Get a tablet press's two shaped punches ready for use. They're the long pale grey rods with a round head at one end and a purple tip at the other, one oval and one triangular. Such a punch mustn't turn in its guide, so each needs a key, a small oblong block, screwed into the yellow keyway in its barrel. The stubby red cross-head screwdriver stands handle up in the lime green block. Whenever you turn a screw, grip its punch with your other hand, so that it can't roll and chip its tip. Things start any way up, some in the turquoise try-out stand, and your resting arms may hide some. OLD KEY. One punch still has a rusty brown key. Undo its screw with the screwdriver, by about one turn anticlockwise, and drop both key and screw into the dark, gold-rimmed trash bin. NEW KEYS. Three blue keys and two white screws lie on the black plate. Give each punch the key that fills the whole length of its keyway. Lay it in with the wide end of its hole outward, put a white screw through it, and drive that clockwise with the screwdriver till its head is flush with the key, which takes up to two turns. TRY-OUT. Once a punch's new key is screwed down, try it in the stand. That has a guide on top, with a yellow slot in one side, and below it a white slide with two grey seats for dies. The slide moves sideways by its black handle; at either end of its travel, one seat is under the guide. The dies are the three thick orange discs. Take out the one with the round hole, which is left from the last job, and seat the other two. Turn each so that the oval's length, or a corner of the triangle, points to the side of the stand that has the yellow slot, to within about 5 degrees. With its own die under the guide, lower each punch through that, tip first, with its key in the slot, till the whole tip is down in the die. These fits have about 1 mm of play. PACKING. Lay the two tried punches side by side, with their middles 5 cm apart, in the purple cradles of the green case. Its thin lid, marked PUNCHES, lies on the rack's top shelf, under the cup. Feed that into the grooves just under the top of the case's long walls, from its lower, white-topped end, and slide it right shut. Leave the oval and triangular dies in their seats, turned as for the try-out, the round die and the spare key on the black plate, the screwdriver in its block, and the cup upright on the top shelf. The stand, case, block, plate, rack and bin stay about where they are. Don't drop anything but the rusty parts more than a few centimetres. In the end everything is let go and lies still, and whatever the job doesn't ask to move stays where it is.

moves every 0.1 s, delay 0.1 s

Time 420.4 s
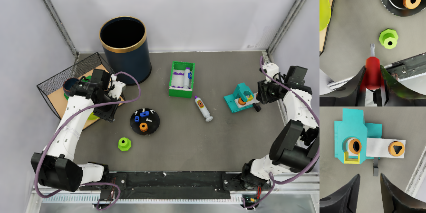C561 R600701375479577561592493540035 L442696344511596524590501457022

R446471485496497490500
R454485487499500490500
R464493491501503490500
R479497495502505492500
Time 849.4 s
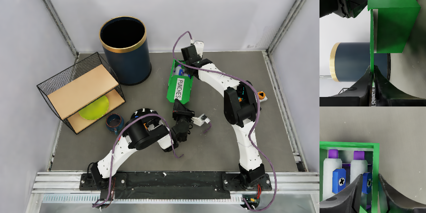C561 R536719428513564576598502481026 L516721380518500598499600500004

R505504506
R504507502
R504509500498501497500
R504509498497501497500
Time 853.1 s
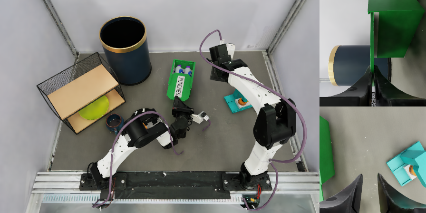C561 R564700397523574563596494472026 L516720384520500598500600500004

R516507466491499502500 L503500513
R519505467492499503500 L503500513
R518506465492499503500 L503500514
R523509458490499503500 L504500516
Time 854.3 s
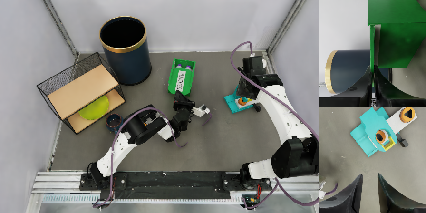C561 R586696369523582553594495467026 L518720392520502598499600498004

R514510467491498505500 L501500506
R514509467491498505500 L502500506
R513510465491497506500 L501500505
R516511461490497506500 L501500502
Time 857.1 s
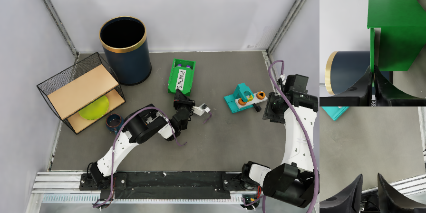C561 R603697342514591540594501465026 L518720394521500598500600500004

R501498500
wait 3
R501498501
hold
L499498500
R501498501 L499496499
R501498501 L499496496
L499496493
L498496492
L497496490
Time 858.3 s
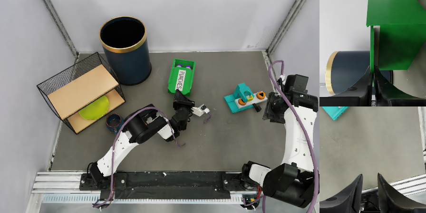C561 R603697342514591540594501465026 L518721393522499598499600501004

L498496491
L498497492
L499499494
L499499494
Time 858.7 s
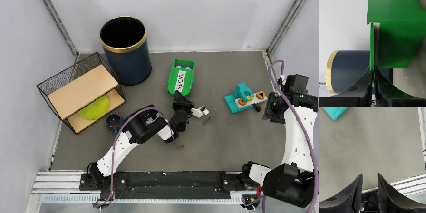C561 R603696342514591540594501465026 L517721392522498597500600502004

L499499495
L499499495
L499498495
L499498496
L499498496
L499498496
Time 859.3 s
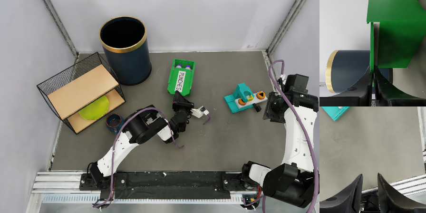C561 R603696342514590540594501465026 L517721391522498598500600502004

L500499497
hold
hold
L500499502
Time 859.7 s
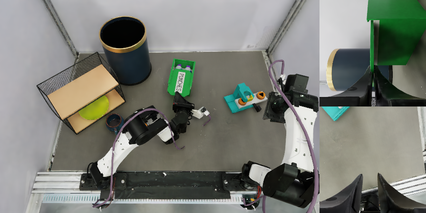C561 R603696342514590540594501465026 L517721390521500598499600501004

L500499502
L500500502
L500500502
hold
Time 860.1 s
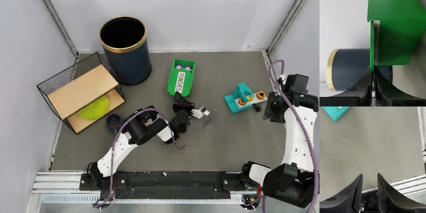C561 R603696342514590540594501465026 L517720390521500598499600500004

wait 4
L501500501500500499522
L501500501500501499522
L501500501500501499520
L502501500
L503502500
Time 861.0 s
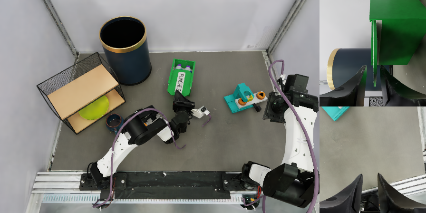C561 R603696342514590540594501465026 L517720390520499598500600501025

L502503500
L502503500
L501503500
L501503500
L501503500
L501503500
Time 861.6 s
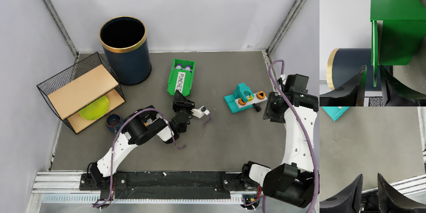C561 R603696342514590540594501465026 L517720390521499598501600500025

L501502499
L501502500
L501502500
L500502500
L500502500
L500502500
L500502499
L500502499
L500502500
L499502500
L498502494
L497503489
L496503489
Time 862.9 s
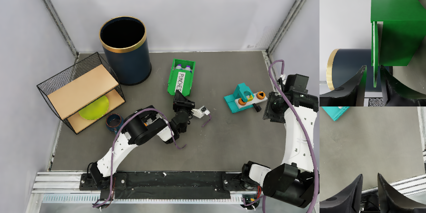C561 R603696342514590540594501465026 L517719390521499598501600501025

L494504487
L495503484
L495502483
L496500486
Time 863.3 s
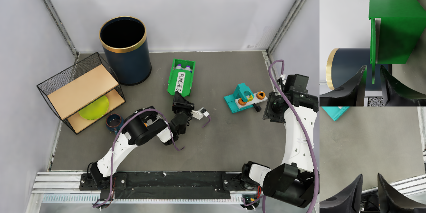C561 R603696343514590540594501465026 L517721387522500597501600500025

L494498487
L493496488
L492497486
L493495485
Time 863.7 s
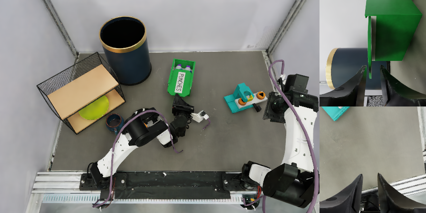C561 R603696343514590540594501465026 L516722385523500597500600500025

L494493488
L495492491
L495491494501497499475
L495491495501497500475
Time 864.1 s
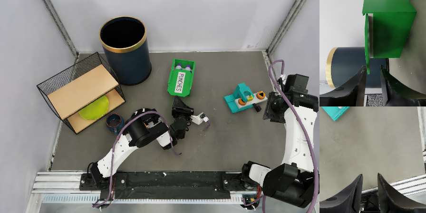C561 R603696342514590540594501465026 L516722383523500597500600500017

L495492495500497500483
L496492495
L496493495
L497497496
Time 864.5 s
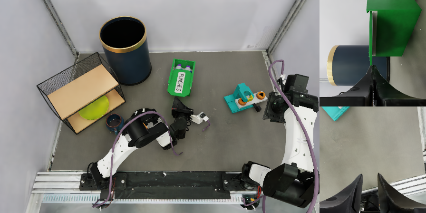C561 R603696342514590540594501465026 L515720383521499598502600501000

L498502498
L499505500
L500505500
L500505500
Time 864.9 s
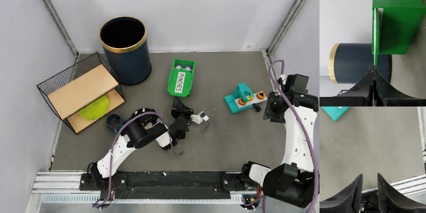C561 R603696342514590540594501465026 L515719382520499598501600501000

L500504500
L500504500
L500503500
L500502500
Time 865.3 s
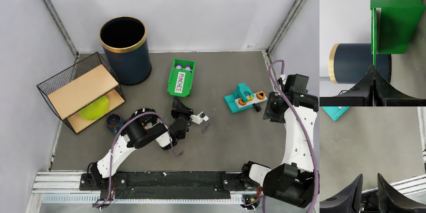C561 R603696343514590540594501465026 L515720382520500598500600500000

L500502500
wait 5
L502501506
L502501511
L502501511
L504500514
L505500515
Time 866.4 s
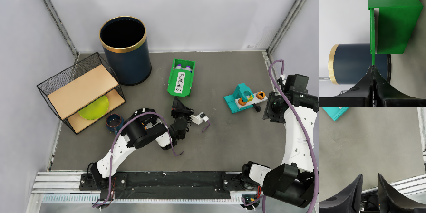C561 R603696343514590540594501465026 L515720382520501598499600500000

L505500517
L505502517
L505504517
L506505516
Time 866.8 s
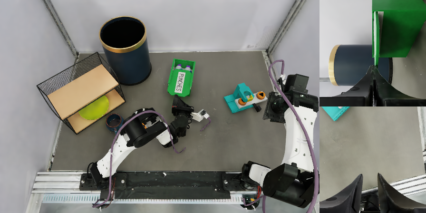C561 R603696343514590540594501465026 L516719385520500598500600500000

L505504515
L504504512
L503504510
L503505508
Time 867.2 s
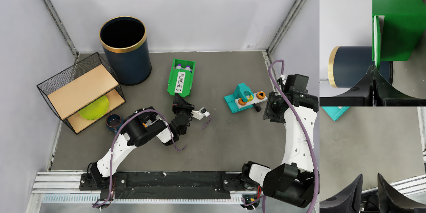C561 R603696343514590540594501465026 L516719387520500598500600500000

L503505508
L503505508
L503505508
L502505506
L501506504
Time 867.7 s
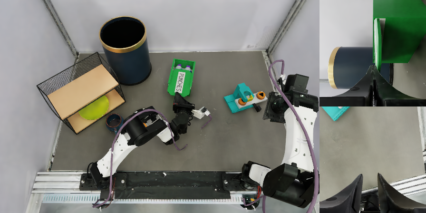C561 R604696343514590540594501465026 L517718389520499598501600501000

L500506502
L500506501
L499506501
L499506500
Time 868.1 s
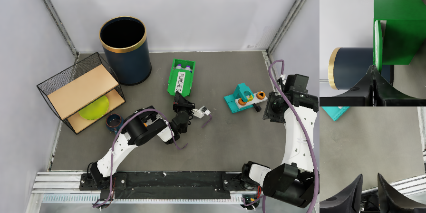C561 R604696343514590540594501465026 L517718389520498598501600501000

L499506500
L499506500
L499506500
L499506500
L499506500
L499506500
L499502500
L499498499
L499496497
L498495494
L497495490
L496496485
L495496481
L493496478
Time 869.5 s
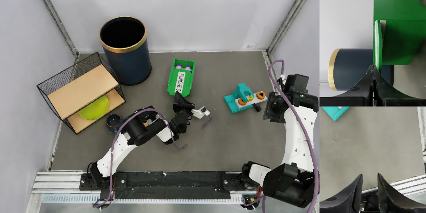C561 R604696343514590540594501465026 L517719388522499597501600501000

L492498479
L493499478
L495498481500497500500
L495500483500497500500
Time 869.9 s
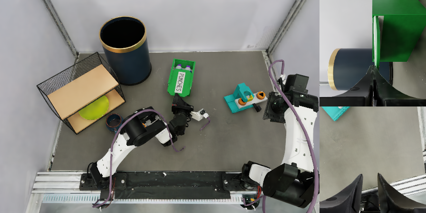C561 R604696343514590540594501465026 L516719386524499597501600501000

L495503485500496501500
L496504487500496501500
L496506489499496501500
L497505491499496501500
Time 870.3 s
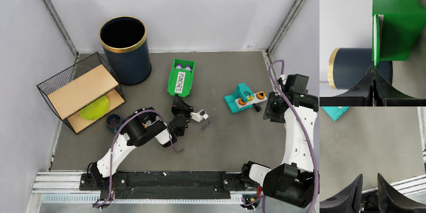C561 R604696343514590540594501465026 L516719386524498597502600501000

L497505492499496502500
L497505492499496502500
L497505492499496502500
L497505492499496502500
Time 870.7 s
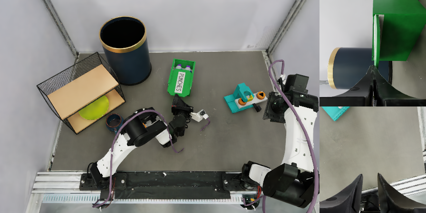C561 R604696343514590540594501465026 L516719386524498597502600502000

L497505492499496502500
L497505493499496502500
L497505493499497502500
L498504496499498502500
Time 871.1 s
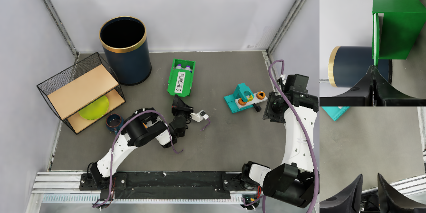C561 R604696343514590540594501465026 L516719384521498598502600502000

L498504498
L499502500
L500488502502500496500
L502477503504501492500
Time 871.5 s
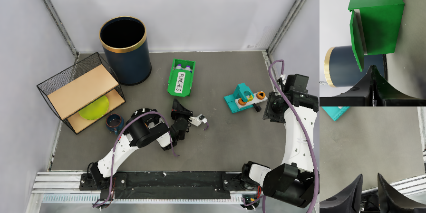C561 R604696343514590540594501465026 L515727383520505598493600496000

L503476503505501492500
L503476503505501492500
L503477503505501493500
L502480503504501494500
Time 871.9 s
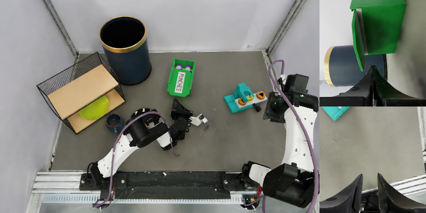C561 R604696343514590540594501465026 L515724383520503598497600498000

L502486502503500496500
L501495501
L502501501
L501503501
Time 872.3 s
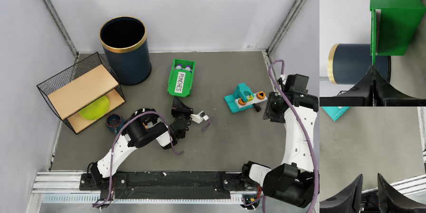C561 R604696343514590540594501465026 L515720383520499598502600501000

L501503501
L502503501
L502503501
L502503501
L501504500
L500505500
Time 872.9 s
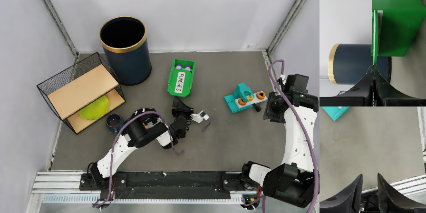C561 R604696343514590540594501465026 L515719383520498598502600501000

L500506500
L500505500
L500507499
L500508499
L500508501
L500508503
L501507504
L502506505
L501506507
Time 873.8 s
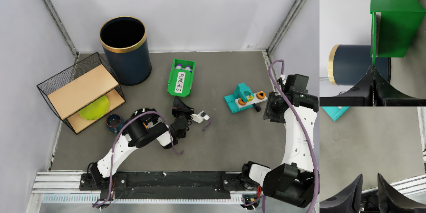C561 R604696343514590540594501465026 L516720384521498598502600501000

L500507510
L499507511
L500507512
L499507508
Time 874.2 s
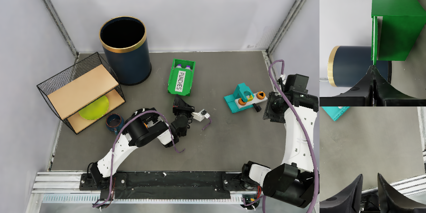C561 R604696343514590540594501465026 L517720386520498598502600502000

L500508508
L500508508
L500508507
L499508506
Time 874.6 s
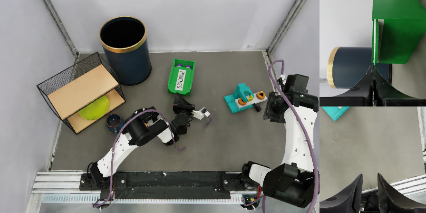C561 R604696343514590540594501465026 L517719388520498598503600502000

L498509503498500502500
L498509502
L498509502
L498509502
L498509502
L498509502
L499508501
L499508501
L498508501
L499508500
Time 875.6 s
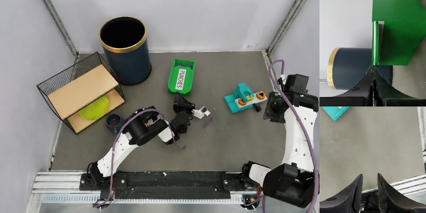C561 R604696343514590540594501465026 L517719389520498598502600502000

L498508500
L498508500
L499507500
L499508500
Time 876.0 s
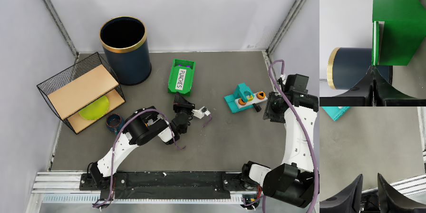C561 R604696343514590540594501465026 L517719389520497598502600502000

L499508500498500502500
L498508500498500502500
L499508500497500503500
L498509500496500503500
L499509500495500503500
L498509500494500503500
L499510501493500503500
L499509502493500503500
L499509504493500503500
L500509506494500503500
L500509508494500503500
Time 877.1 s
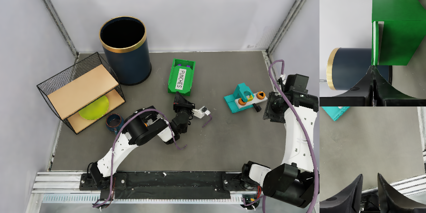C561 R604696343514590540594501465026 L518719390520499598502600501000

L500509510494501502500
L500509512495501503500
L500509512495501503500
L500509512496500503500
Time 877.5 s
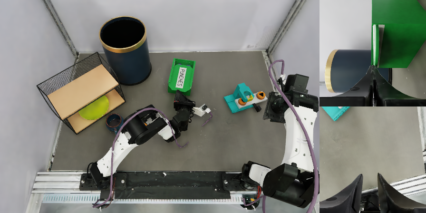C561 R604696343514590540594501465026 L518719393521500598502600499000

L500510511496500503500
L500510508496500503500
L501511507496500503500
L501511507496500503500
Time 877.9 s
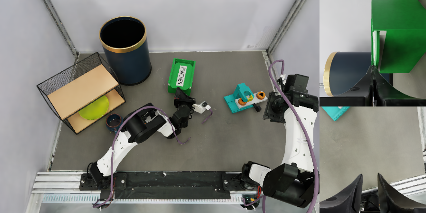C561 R604696343514590540594501465026 L519719396520501598502600499000

L501511507497500503500
L500511504497501503500
L499511501497501503500
L499511499497501503500
